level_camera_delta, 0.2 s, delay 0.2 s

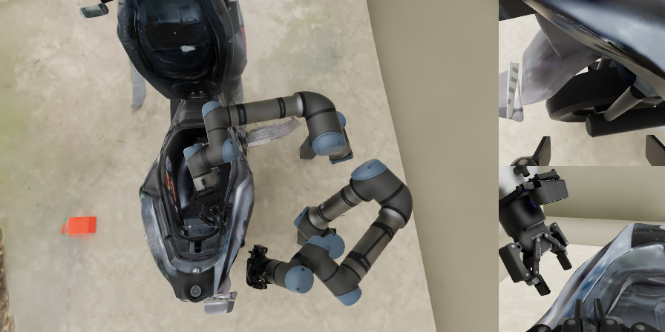R -99 1053 -37, 32 28 -90, -94 0 -34, 13. L 2 1128 -168, -48 88 2, 3 0 100, 87. Camera 2047, 0 98 19, 100 0 0

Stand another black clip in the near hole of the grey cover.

R499489504500500499506
